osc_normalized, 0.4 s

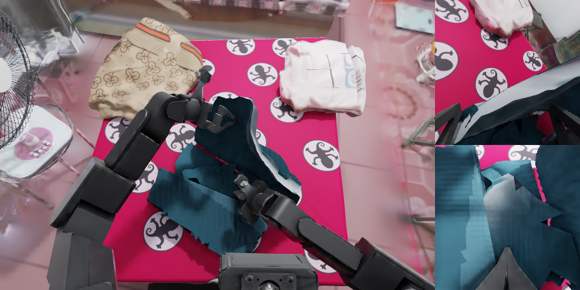R 330 3 68, 47 58 -66, 79 -61 3, 0. L 516 53 195, 28 -75 -61, -63 -62 47, 100. Camera 85 44 849, 46 2 -89, 3 -100 -1

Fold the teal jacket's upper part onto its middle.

[0.004, -0.001, -0.002, -0.004, 0.003, -0.001, 1.00, -0.201, 0.101, 0.090, -0.003, -0.002, -0.140, -1.00]
